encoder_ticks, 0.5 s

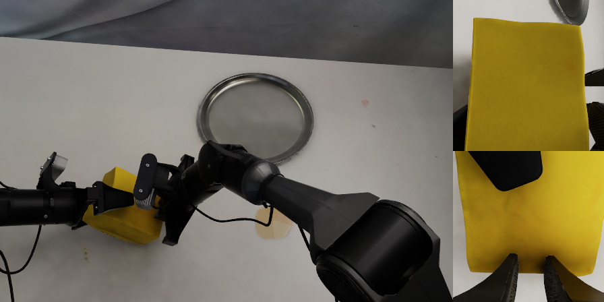R joints 44 120 -80 36 38 -68, 286 87 59, 2 51 -86, 100 -7 -2, 20. L joints 13 102 -31 -82 54 73, 282 171 78, 31 -77 -56, -4 -60 80, 87. Camera 9 -47 734, 52 3 -85, 6 -100 0
2545,3415,1138,2454,2481,1273,20,2191,3209,1695,1110,2665,2884,87

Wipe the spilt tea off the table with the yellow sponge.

2544,3415,1141,2454,2481,1273,20,2189,3210,1698,1104,2659,2894,50
